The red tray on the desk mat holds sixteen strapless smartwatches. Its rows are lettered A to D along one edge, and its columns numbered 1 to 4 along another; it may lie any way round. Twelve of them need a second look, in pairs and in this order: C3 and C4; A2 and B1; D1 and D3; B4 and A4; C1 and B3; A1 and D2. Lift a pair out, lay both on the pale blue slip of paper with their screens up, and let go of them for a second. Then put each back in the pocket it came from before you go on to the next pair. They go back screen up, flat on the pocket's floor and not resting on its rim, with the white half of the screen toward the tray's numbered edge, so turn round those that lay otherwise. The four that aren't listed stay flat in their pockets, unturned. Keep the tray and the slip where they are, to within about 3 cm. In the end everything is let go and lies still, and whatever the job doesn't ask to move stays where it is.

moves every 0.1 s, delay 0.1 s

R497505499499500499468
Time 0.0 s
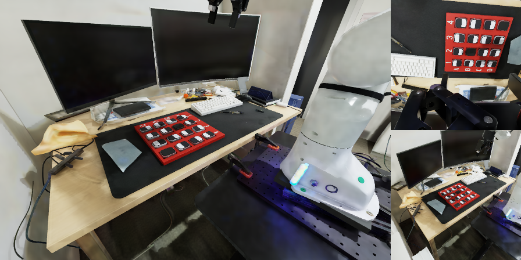C531 R520493384480597513425493434088e624441297

R494509499499500498468
R489519497499497497471
R483526496500493496482
R477533495501488496492
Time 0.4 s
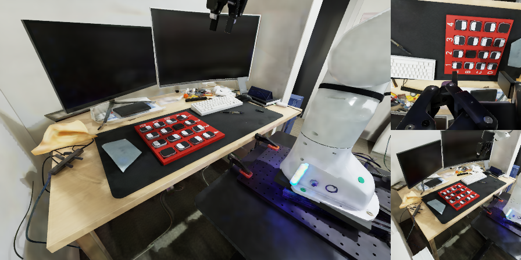C531 R519496384482598512426494433059e623439298

R474538496502484496500
R474540496502482496500
R474541497502481496500
R474540497503480495500
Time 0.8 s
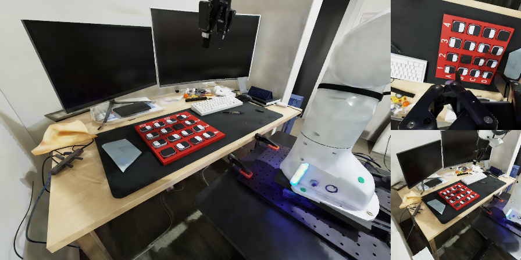C531 R514506382484598510433497425055e620436303

R474540498503479495500
R474540498503479495500
R475541498502479496500
R475541499502479496500
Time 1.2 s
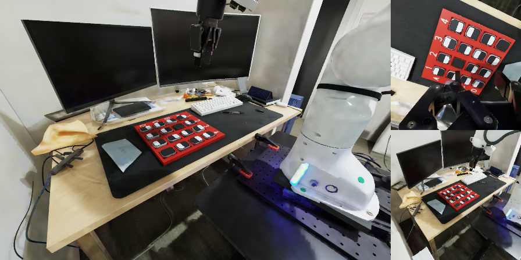C531 R506519380487599508451500413055e613430311

R475542499502479496500
R475542499502479496500
R475542498502479496500
R475542498502479496500
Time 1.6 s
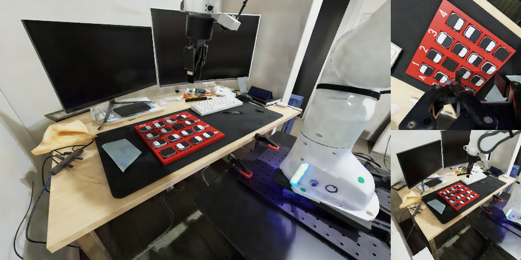C531 R500531379490599506468502405055e604426319

R475542498501479496500
R475541499501479496500
R473541500501479496500
R473541500500479496500
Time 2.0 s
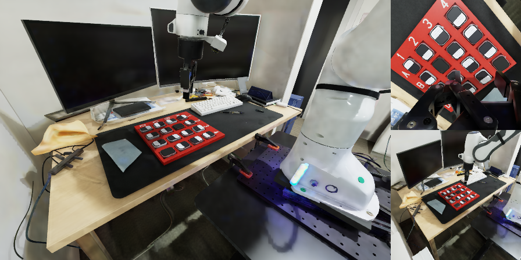C531 R494544377493600504487503401055e593423327

R472542500500478497500
R473543500500478497500
R473543501500478497500
R475544501500479497500
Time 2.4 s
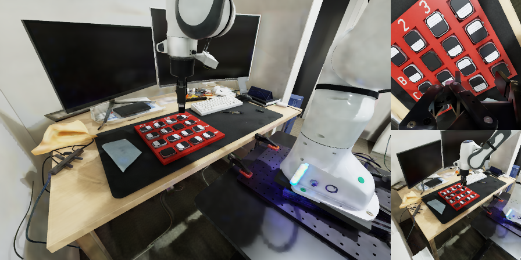C531 R489556376496600502507503400055e579423335

R476542501499480497500
R480532502500485498500
R482527502500484499500
R484523503500484499500
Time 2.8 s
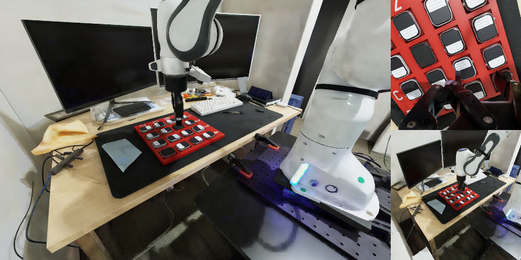C531 R485568376500600501524501403055e567426341

R486517502500486500500
R488515502500485500500
R488513502500484501500
R490511502501486501500
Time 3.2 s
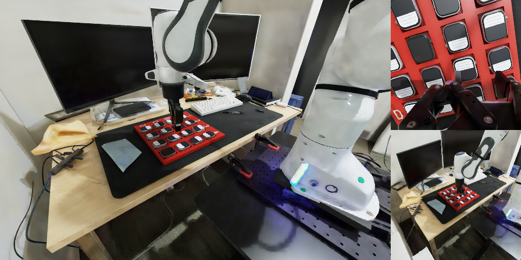C531 R483574376501600500536499407055e561428345

R491510503501485501500
R492509503501484501500
R492507503501486502500
R492506503500487502500
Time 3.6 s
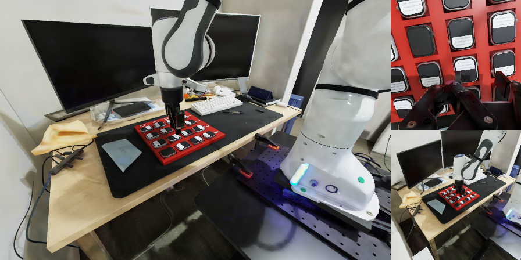C531 R482577375502600500548499412055e558429346

R492505504500487502500
R493504504500489502500
R493503504501491502500
R494502504501494502500
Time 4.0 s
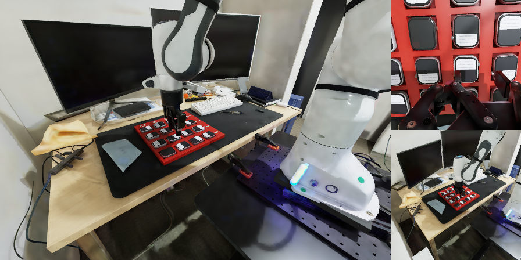C531 R482579375502600500557499418055e556430347

R494501504501496502500
R494501504500497501500
R494500504
R494500504
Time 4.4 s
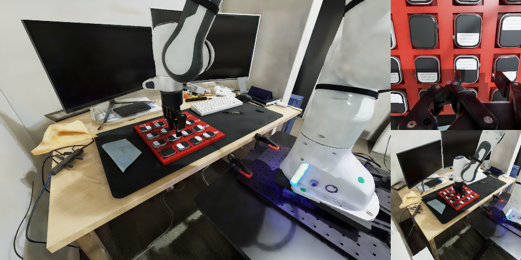C531 R482580375501600500559499419055e556430347

R495499504
R495499504
R496499504
R497499503
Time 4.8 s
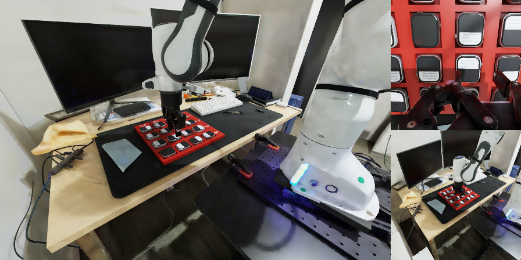C531 R481580375501600500560499420055e555431348

R498500502
hold
hold
hold
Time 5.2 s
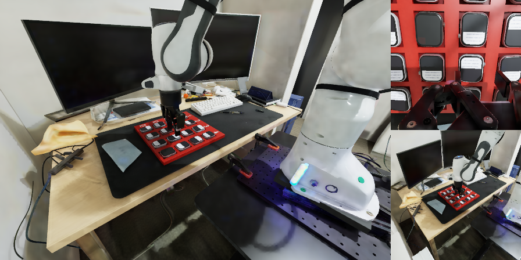C531 R480580376501600500561499421055e555431348

hold
R500503501
R500506502
R501507502
R501508503
R501509503
R500508503
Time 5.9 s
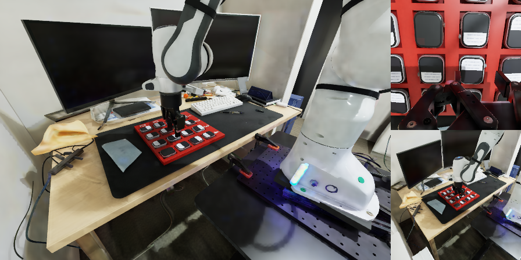C531 R480581376501600500561499421055e554431349

R500509503
R500509503
R500508503
R500508503
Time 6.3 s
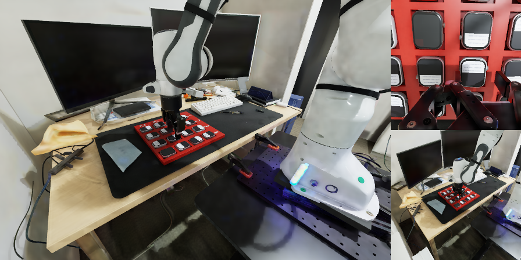C531 R480584377500600500561499421055e552433350

R500509503
R500508504
R500507504
R501507504
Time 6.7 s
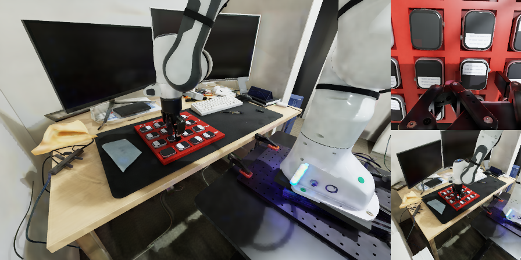C531 R480586377500600499562499421055e551434351

R501506503
R501505503
R501504503
R501504503
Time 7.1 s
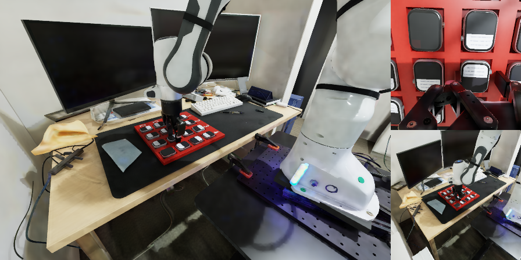C531 R480588377500600499562499422055e550434352

R501505503
R501506503
R500500500500500500500
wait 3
R501499501
R501498502501501500500
R501498502
R502497502501502500500
R502497502
R502497502
R502497502
R502497502
R501497502
R501497501
R501497499
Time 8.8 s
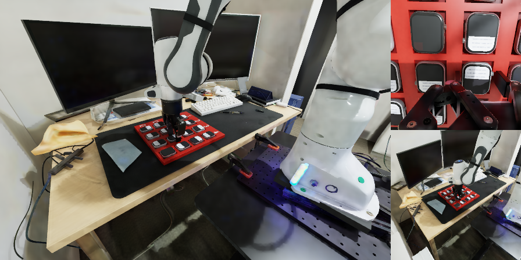C531 R480588378500600500561500421055e550434352

R500497498
R500498498
R501498499
R502499500
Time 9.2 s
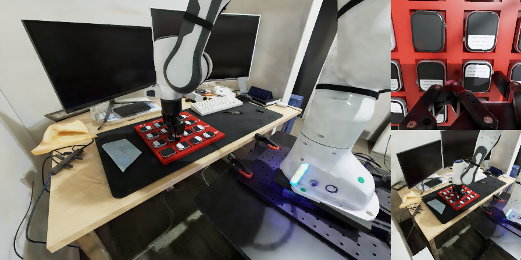C531 R480587377500600500561500421055e550434352

R503500500
R503501500
R503501499
R502500499
hold
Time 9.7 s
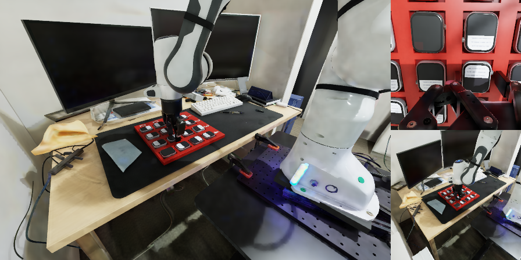C531 R480587377500600500561500421055e550434352

hold
hold
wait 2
R500500500500500500472
R500500500500500500472
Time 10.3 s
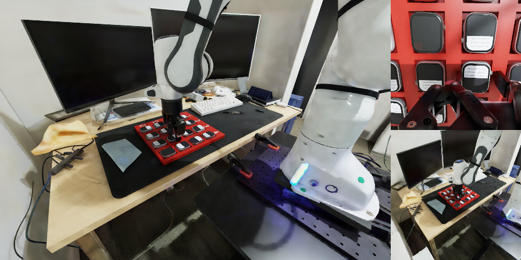C531 R480587377500600500561500421054e550434351

R500500500500500500475
R500500500500500500486
R500500500500500500487
R500500500500500500487
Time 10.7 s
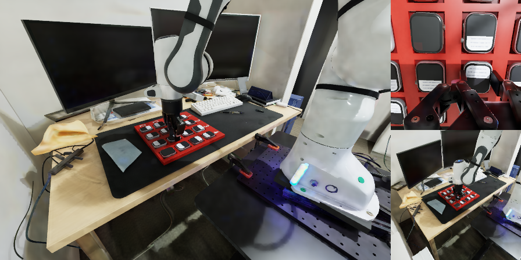C531 R480587377500600500561500421041e550434351

R500500500500500500487
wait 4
R500495500
R500489500
R494482495500502500490
R489476490500503499490
R480477481499506499490
R472479475499508499490
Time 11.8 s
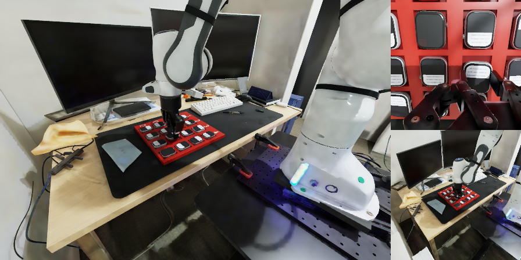C531 R479583377499600501560502420041e552433350

R466485472499510499490
R463491470498510499490
R461496471498511499490
R460500471498511498490
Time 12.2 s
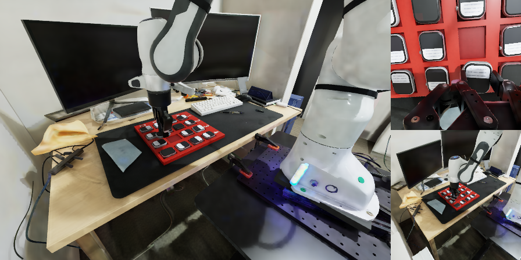C531 R470577370498600502553502415041e552432346

R459505472498511498490
R458509472498511498490
R457513472498511498490
R457515472498510497490
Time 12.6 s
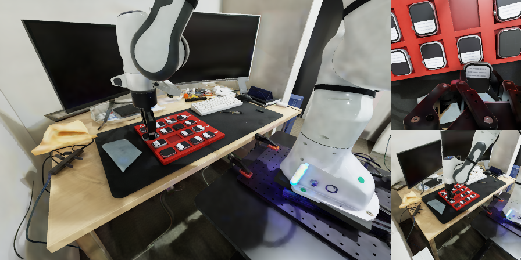C531 R460575362498600502543502410041e548434345

R458518473499510497490
R459519474499510497490
R468518482499508498490
R472520486499508498490
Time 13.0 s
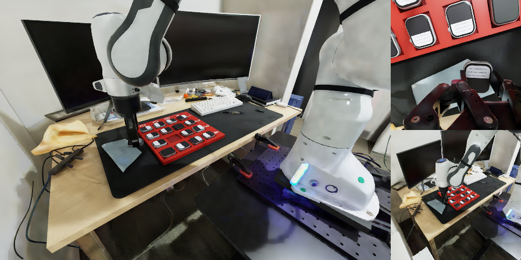C531 R450577354498600501534501406041e541438344

R476520490500507498490
R480518492500506497490
R483520493500507497490
R486520495500507497490
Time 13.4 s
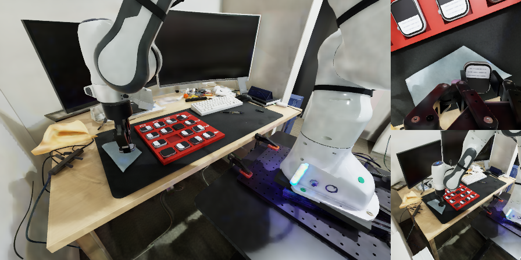C531 R444580351498600500529501404041e537441343

R489519497500507498490
R491519499500507498490
R493519500500508498490
R493517500500507498490
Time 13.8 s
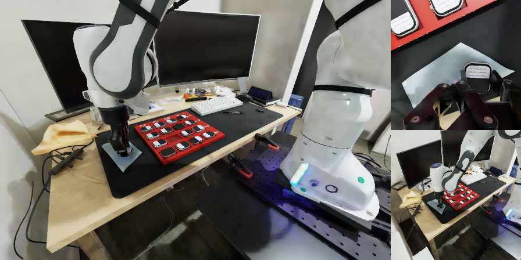C531 R442583350499600500521501402041e534443343

R493516499500506499490
R493516499500506499490
R493515499500505499490
R493514499500504500490
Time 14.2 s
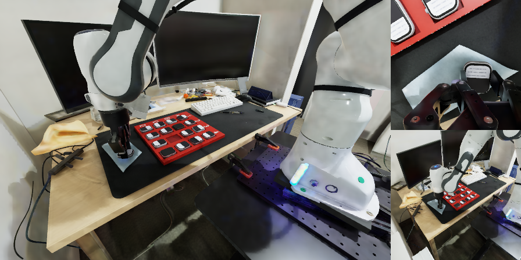C531 R443585350500600501516501401041e532444343

R493513499
R492513499
R492512499
R492512499
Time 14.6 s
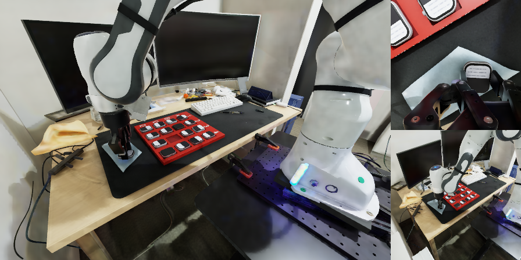C531 R443586350501600501513501401041e532445343

R492511499
R491511499
R492510499
R494508499
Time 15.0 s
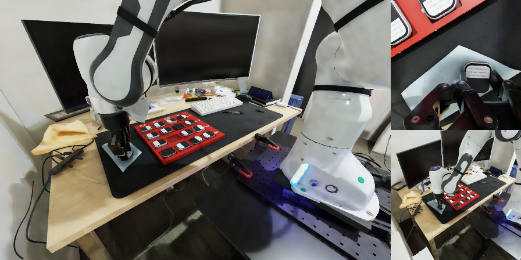C531 R442587350500600501513501401041e531445343

R497504499
hold
hold
hold
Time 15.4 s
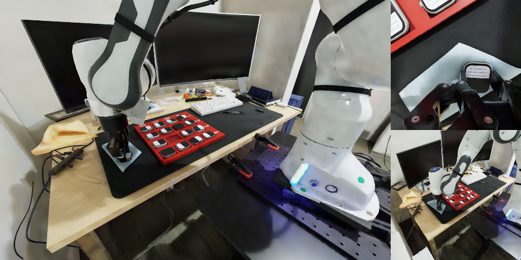C531 R441589350500600501513501401041e529447342

hold
hold
R501500500499500500515
R501500500499500500515
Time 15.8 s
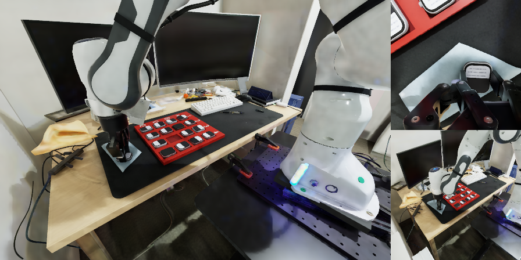C531 R441589350500600501512501401041e529447343

R501500500500499500515
R501500500500499500507
hold
hold
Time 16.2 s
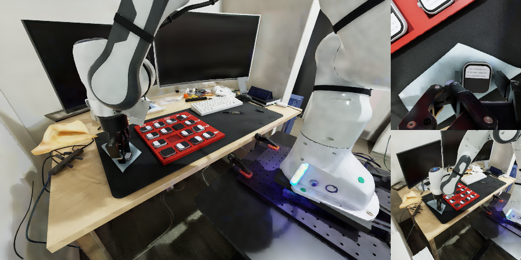C531 R441589349500600500512500401056e529447343

hold
hold
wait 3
R501494500
R501488500
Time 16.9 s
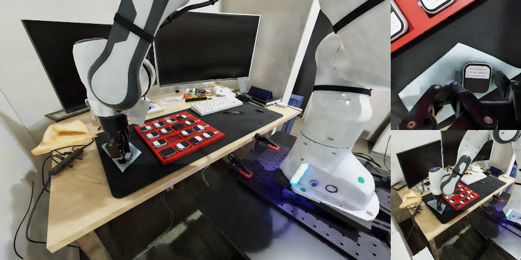C531 R441589349500600500513500401056e530447342

R507479502500498500500
R513471504500497499500
R526468508500495499500
R538469511500493498500
R548474513499492497500
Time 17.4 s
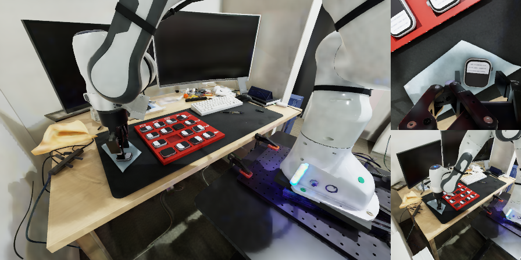C531 R440585350498600501515501401056e532445342

R553478513499492497500
R554482512499492498500
R553484511499492499500
R552486510499491500500
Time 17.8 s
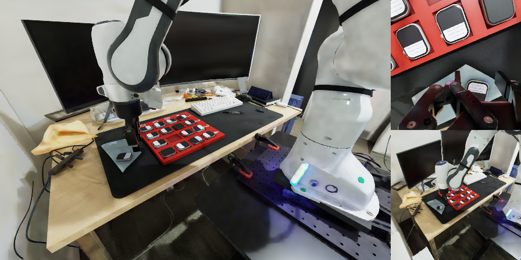C531 R453580355501600501525501403056e541438343

R551488510499491500500
R550490511500491501500
R549491511500492501500
R549493511500492501500
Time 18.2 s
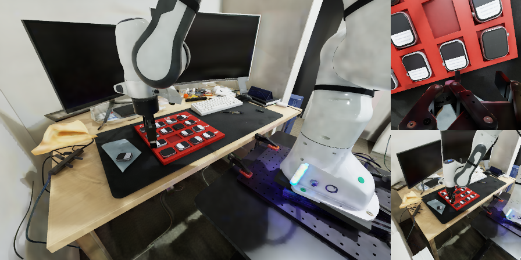C531 R466579358501600501534500406056e548433343

R549494512499492501500
R548496512499492501500
R545498511500492501500
R534497508500494501500
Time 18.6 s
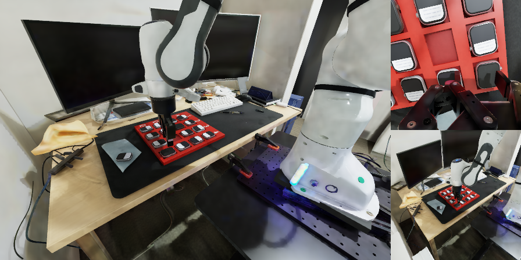C531 R477580361501600500542500409056e554430343

R529499506500494501500
R525500505500494501500
R520500505500495501500
R517503504500495501500
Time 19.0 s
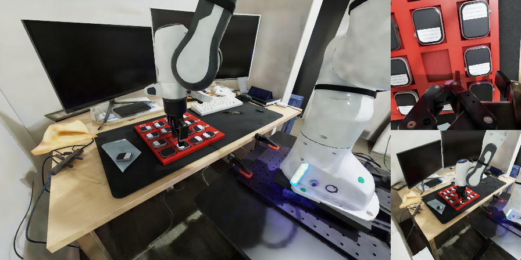C531 R487582363501600500549500413056e558429343

R513504504500495501500
R509503504500495501500
R506504503500495501500
R504506503500494501500
